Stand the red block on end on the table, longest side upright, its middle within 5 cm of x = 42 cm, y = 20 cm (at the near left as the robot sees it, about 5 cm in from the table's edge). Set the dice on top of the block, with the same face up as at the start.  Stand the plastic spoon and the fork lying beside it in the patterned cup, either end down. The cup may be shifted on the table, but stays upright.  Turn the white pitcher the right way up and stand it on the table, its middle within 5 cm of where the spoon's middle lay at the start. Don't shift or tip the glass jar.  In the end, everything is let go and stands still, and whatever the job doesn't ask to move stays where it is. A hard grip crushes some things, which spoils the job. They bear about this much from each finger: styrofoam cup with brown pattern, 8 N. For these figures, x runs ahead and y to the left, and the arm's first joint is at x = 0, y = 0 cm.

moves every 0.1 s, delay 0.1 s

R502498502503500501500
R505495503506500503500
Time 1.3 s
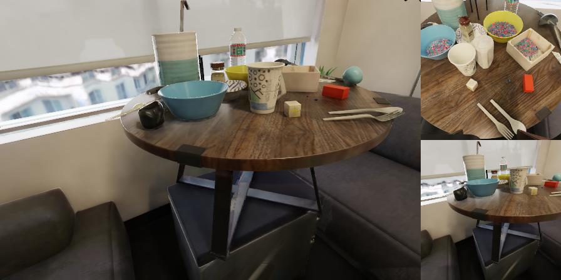C528 R580490346458568560581500558074

R508502510509501505500
R511514516510501505500
R512533522507501503492
R509543526505499502492
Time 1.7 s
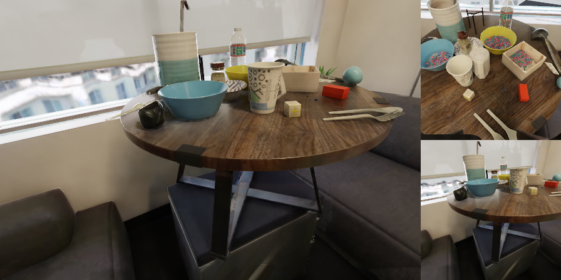C528 R582489349455559567583499556072

R505541526505498502500
R504540527505497503496
R503541528505497504494
R505544527505497503500
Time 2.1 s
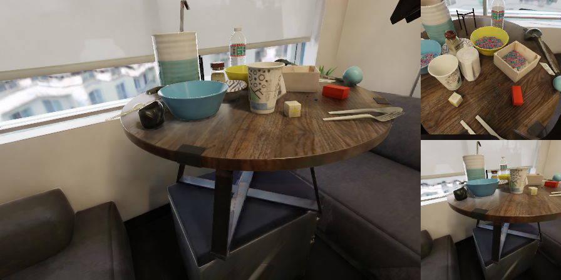C528 R585499357455554571584499554060

R506545527506498504496
R507542528508498505495
R507537526509498505500
R508536527510498506500
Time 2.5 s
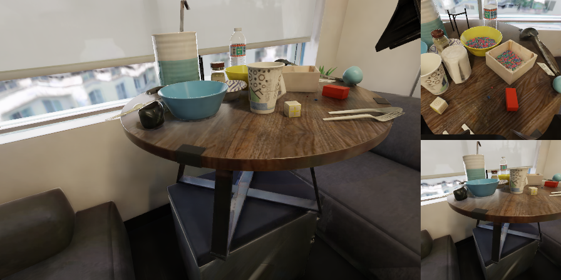C528 R589512365454548575585500552057

R507533526511497506500
R507532525511497505500
R504522515508497504500
R502517512508497503500
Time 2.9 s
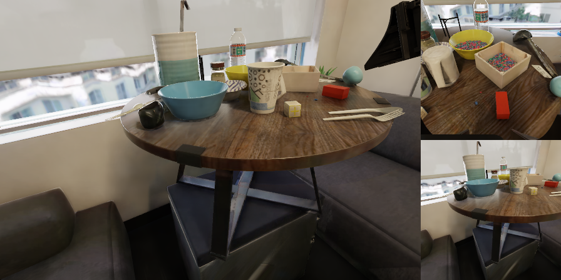C528 R592521373453540579586500551058

R502514509507497503500
R504521508505498502500
R506527503502498501500
R505526500
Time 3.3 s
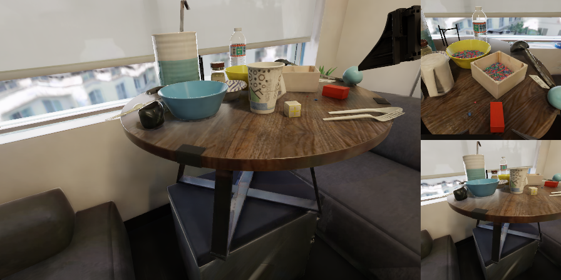C528 R592523380451530582586499552058

R505523499500498501500
R504521499
R505523498499499500500
R505525496498499500500
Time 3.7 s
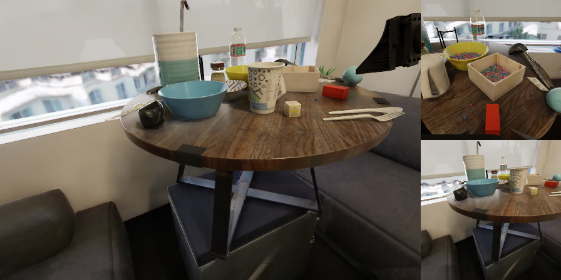C528 R593525383450526583585498552058

R505524495
R504523493497499500500
R503521491496499500500
R502521490496499499500
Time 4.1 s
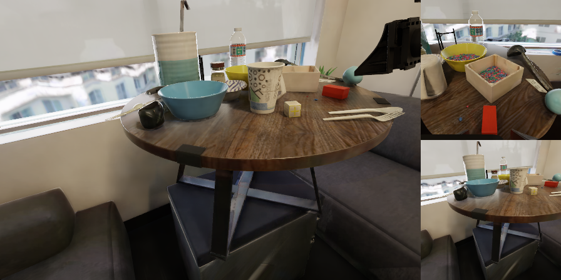C528 R593526384450523584586497552058

R503522489495499499500
R503523489494499499500
R503521490494499499500
R502513494496499499500
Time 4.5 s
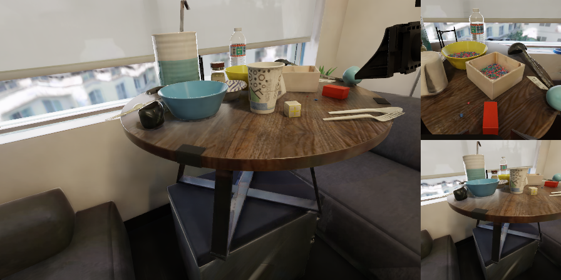C528 R594529383450524583585498552058

R500505497
R500502499
R500502499
hold
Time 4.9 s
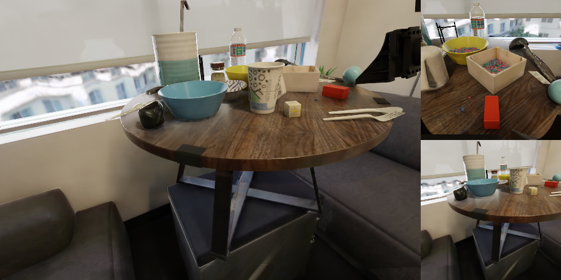C528 R594530382449526582585499553058

R501502499
R501502499
hold
hold
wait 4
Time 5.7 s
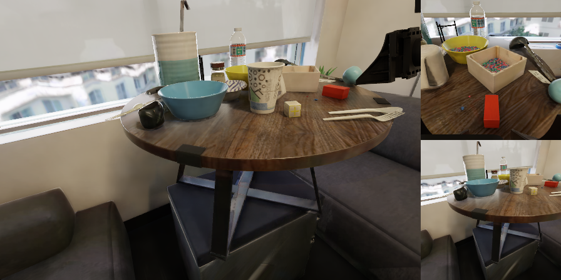C528 R594531382449527582585499553058

hold
R497500506501500501500
R494501513
R489507521502500501500
R485507530504501501500
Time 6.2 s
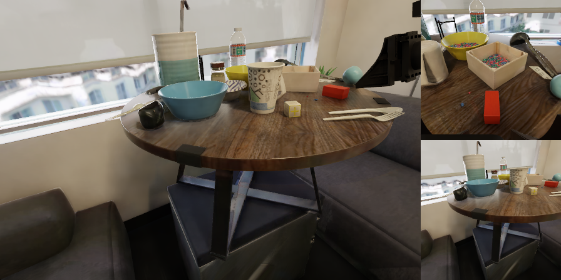C528 R594534382450530581585500553058

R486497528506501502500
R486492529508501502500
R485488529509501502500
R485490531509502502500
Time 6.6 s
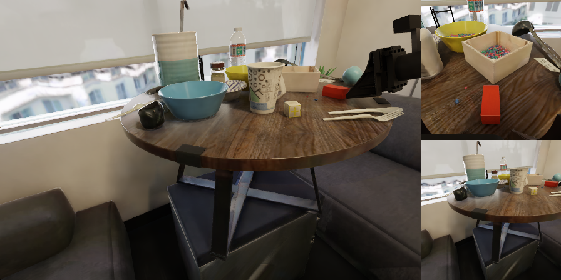C528 R592541386449532580584501554058

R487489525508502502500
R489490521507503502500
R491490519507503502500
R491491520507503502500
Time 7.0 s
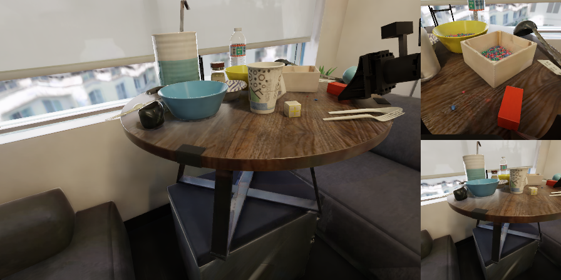C528 R590543390448532579584501554058

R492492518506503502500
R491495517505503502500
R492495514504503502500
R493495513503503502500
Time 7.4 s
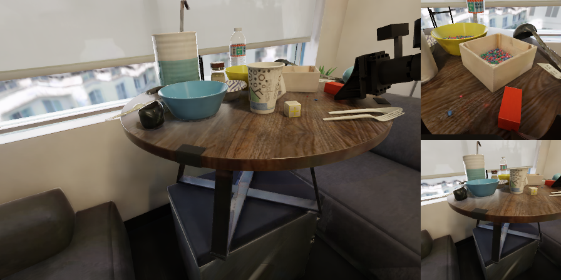C528 R589543392448530580584499554058

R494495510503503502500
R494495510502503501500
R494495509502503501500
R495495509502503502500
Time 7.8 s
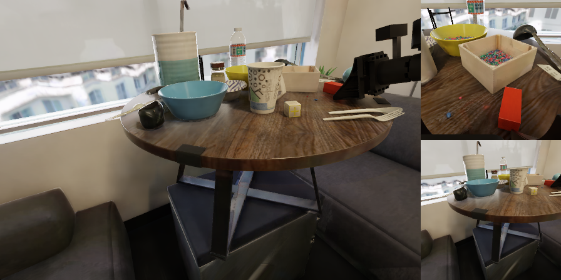C528 R588543393449529581584499554058

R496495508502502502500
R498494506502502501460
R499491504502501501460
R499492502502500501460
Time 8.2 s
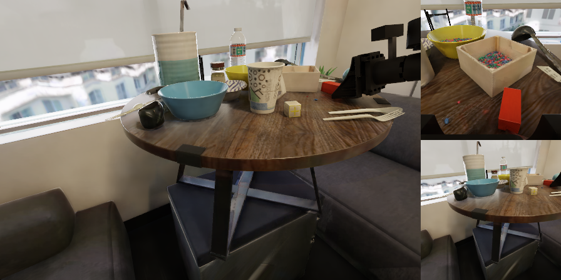C528 R587543394450528582585499552032

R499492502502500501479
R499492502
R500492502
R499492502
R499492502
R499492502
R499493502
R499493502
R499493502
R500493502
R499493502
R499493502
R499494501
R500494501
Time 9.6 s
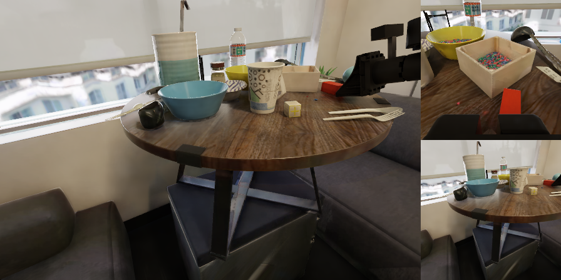C528 R587543395450528582585499552000

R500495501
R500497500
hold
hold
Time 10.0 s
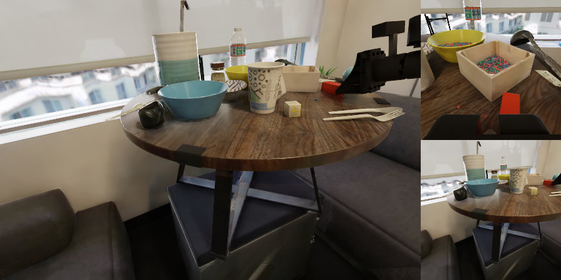C528 R587541395450526583585499552000

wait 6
R501490500501500500514
R501478500504500501505
R503474497504502501507
R505478491503503501500
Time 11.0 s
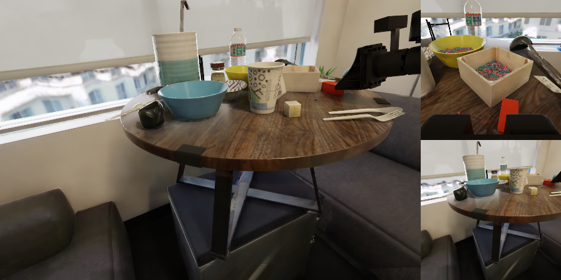C528 R587536396450522584586498552005

R509489485499507500524
R513498481496511500517
R515499484495515500528
R516499487494517501517
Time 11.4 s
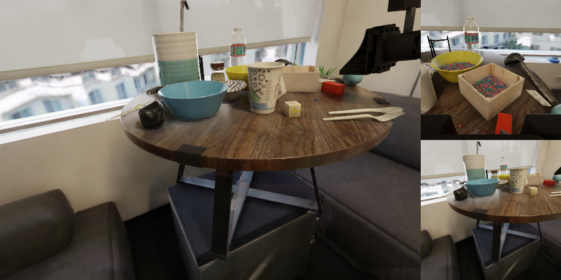C528 R589526394454516587588496547031

R517501494493516500519
R518505497492515500507
R515520496490511498505
R510529494489507498500
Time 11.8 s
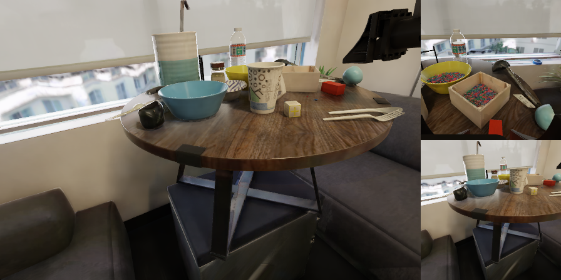C528 R592520394465513593594497535055

R506532492489504497500
R504533492489503497500
R503535491489502497500
R503536491489501497500
